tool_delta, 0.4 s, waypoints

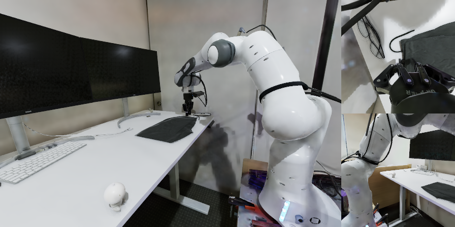R 129 265 1056, 0 100 0, -57 -1 -82, 39. Camera 300, -1 24 97, 100 4 0

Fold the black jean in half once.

R509500460500500499523
